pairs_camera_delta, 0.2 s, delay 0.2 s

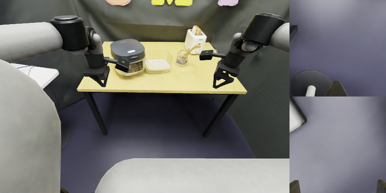R 299 -61 534, -10 64 77, 50 -64 59, 57. L -161 -46 500, 0 69 72, -3 72 -69, 0. Base. Camera 623, 0 -69 -72

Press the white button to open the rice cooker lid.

R: position x=+0 y=+0 z=+0 rotation rx=+0.1 ry=+0.0 rz=-0.1 grip=+1 | L: position x=+0 y=+0 z=+0 rotation rx=+0.1 ry=+0.0 rz=+0.0 | base forward=+20 left=-3 turn_left=+0.0
